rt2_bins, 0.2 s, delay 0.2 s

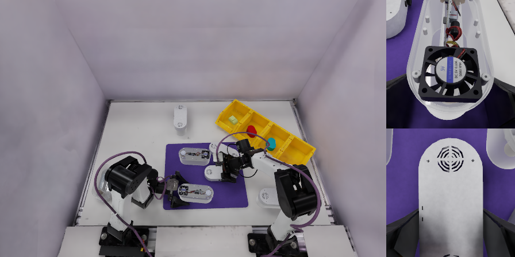R 293 -108 29, -3 72 -70, 100 4 0, 70. L 188 50 22, -6 -99 -13, -100 5 6, 84. Camera -83 6 989, 55 3 -84, 4 -100 -1

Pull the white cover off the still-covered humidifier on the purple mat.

0 128 128 128 128 128 128 32 128 137 135 135 128 128 20
